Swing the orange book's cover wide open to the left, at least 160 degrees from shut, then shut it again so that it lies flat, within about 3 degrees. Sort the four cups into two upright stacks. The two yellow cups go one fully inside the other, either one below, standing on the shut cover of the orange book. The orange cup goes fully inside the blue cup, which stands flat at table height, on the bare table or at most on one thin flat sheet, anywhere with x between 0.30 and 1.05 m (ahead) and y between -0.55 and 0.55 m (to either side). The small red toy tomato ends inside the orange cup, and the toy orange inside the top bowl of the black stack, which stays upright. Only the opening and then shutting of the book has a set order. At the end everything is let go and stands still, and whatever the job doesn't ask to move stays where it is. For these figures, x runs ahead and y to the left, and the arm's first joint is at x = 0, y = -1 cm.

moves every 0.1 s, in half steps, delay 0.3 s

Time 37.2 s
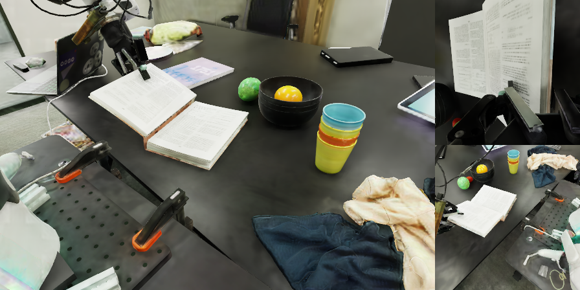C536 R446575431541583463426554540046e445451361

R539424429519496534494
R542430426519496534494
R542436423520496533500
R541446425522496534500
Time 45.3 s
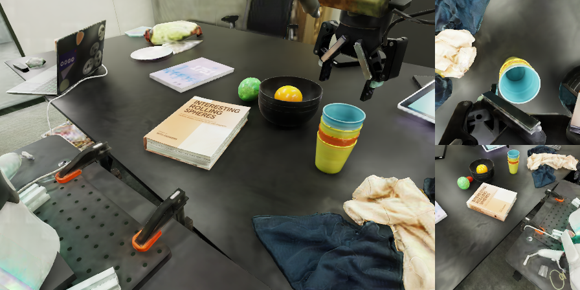C536 R558557362499600503453497588089e475426308

R524518509495502497500
R522512510495502497500
R521512508495502497500
R521514508493502498500
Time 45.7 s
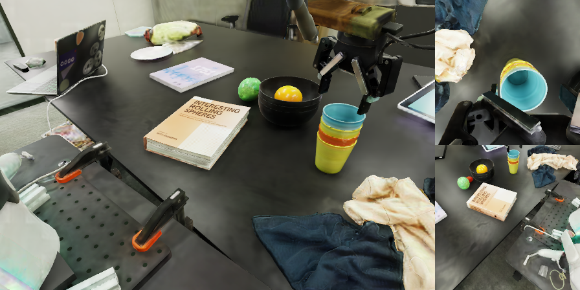C536 R558563362499600502454497589089e478428309

R515514508
R511512506
R506508500
R503502497
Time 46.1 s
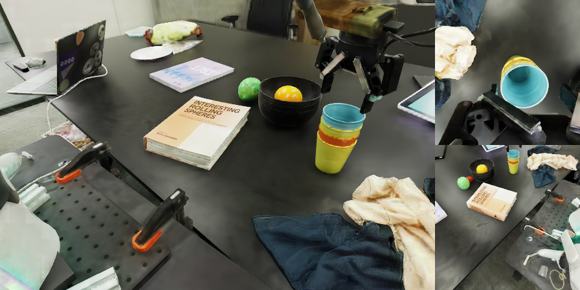C536 R560563362500600501454499589089e479429310

R499498496
R496494495
R495494497
R496496498
